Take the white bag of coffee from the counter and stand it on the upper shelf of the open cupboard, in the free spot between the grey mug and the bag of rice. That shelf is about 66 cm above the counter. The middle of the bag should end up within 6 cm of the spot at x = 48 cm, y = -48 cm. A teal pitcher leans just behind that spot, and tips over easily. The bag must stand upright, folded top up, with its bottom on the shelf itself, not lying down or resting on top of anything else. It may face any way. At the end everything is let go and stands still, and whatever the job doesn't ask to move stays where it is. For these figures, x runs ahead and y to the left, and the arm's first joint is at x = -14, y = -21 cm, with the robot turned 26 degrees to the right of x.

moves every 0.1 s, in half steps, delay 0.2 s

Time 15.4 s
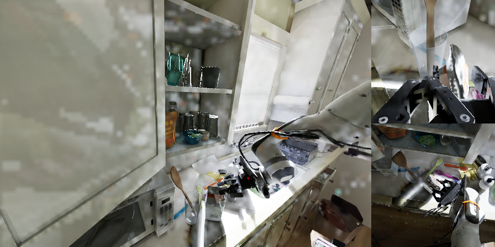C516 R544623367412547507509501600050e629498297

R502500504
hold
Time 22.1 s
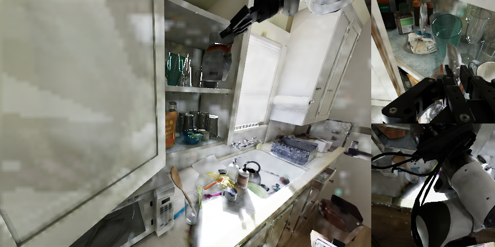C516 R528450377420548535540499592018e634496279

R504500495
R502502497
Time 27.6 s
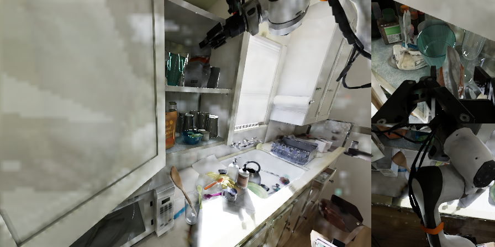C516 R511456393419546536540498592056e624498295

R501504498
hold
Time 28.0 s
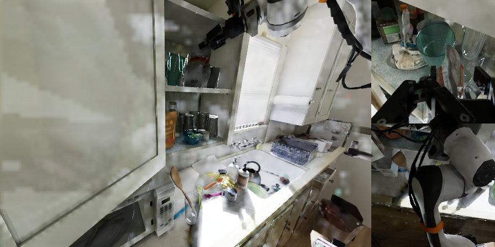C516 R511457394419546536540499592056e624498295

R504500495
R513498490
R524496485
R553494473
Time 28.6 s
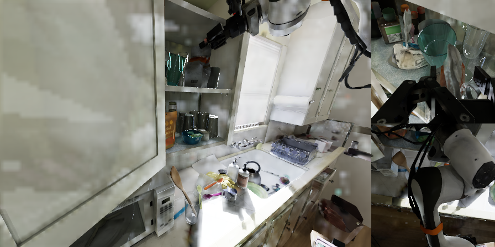C516 R513456392419546536540499592056e626497292

R629494440
R631498434499498494500
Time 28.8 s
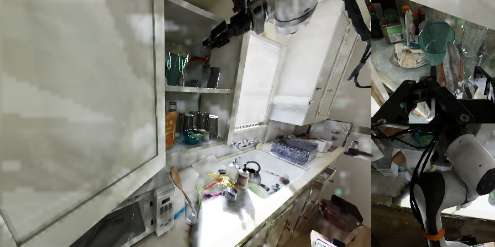C516 R521453389418544537541499591056e630497286

R627502433498496493500
R598508444499496494500
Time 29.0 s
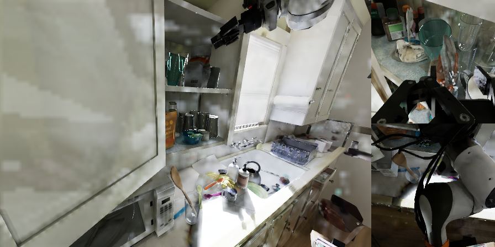C516 R528452386418544537541499591056e633496282

R570512458498496496500
R539516475498496496500
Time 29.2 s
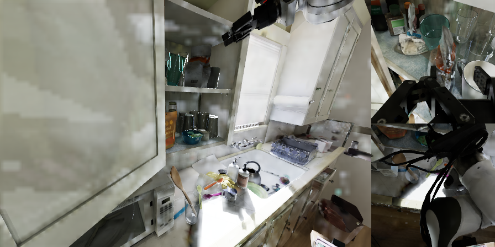C516 R536451381419545537541498591056e636497276

R518518486498496496500
R506514495499496494500
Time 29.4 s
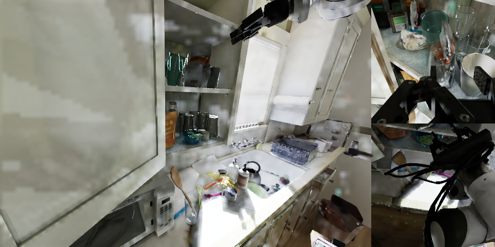C516 R541451379419545537541499591056e639497272

R504510498499496494500
R503506500498496496500
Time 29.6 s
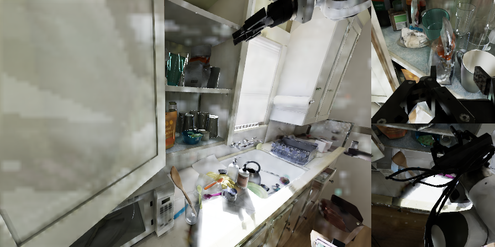C516 R541452379419545537541499591056e639497271

R504504498
R503502500
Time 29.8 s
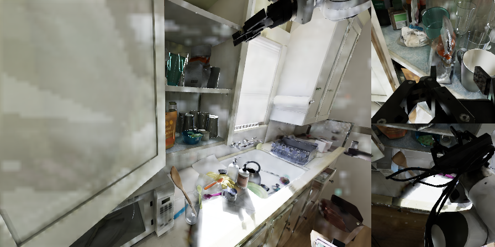C516 R541453378419546537541499591056e639497271

hold
R500496500
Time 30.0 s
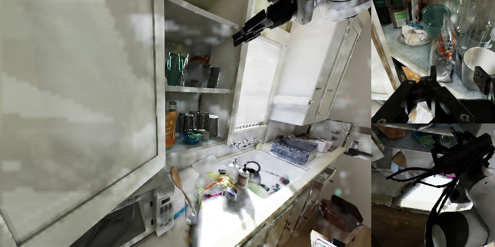C516 R541453378419547536540499592056e639497271

R497494500
R496494502
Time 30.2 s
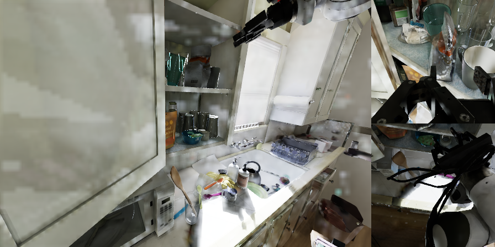C516 R542453378419547536540499592056e639497271

R498496503
R496498505
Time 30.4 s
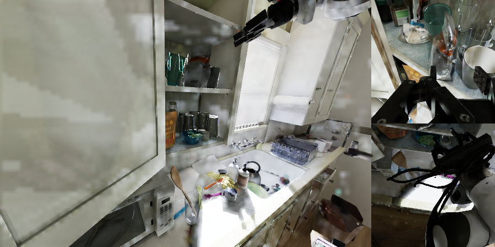C516 R542453378419547536540499592056e639497272

R498500503
hold
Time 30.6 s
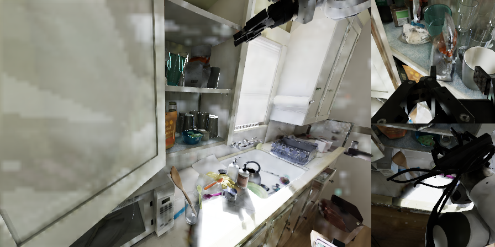C516 R542453378419547536539499592056e639497272

hold
hold
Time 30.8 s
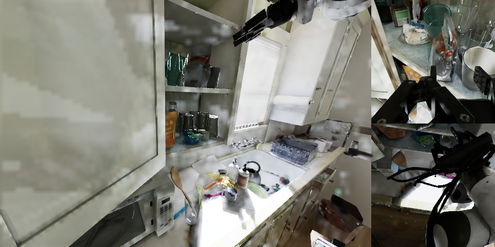C516 R541453379419547535539499592056e639497272

hold
hold
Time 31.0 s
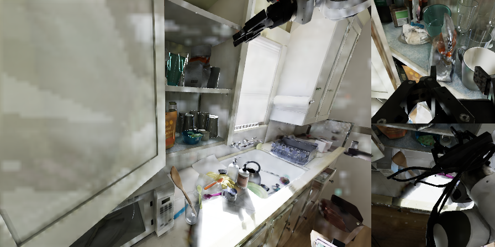C516 R541453379419547535539499592056e639497272

hold
hold
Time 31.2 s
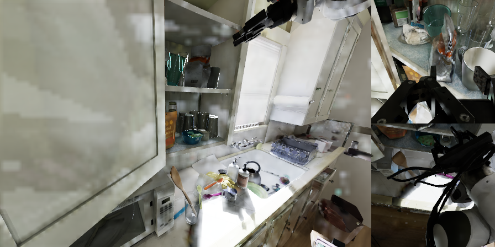C516 R541453379419547535539499592056e639497272

hold
hold
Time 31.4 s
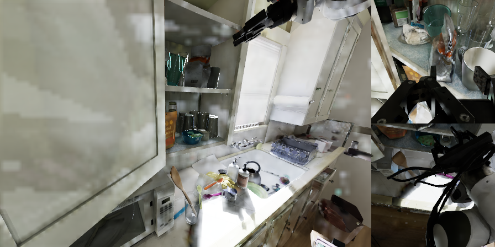C516 R541453379419547535539499592056e639497272

hold
hold
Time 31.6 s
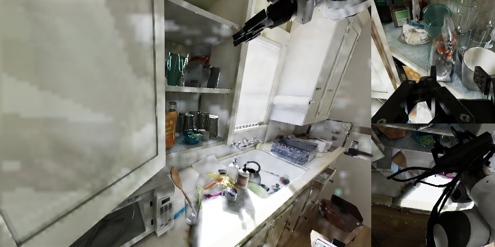C516 R541453379419547535539499592056e639497272

hold
hold
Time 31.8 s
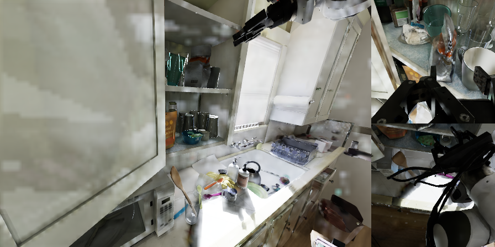C516 R541453379419547535539499592056e639497272

hold
hold
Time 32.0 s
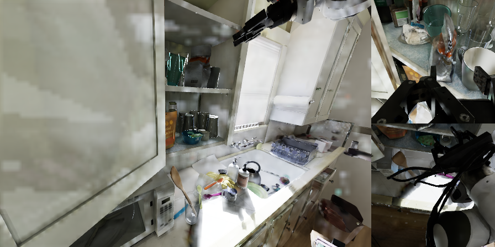C516 R541453379419547535539499592056e639497272

done
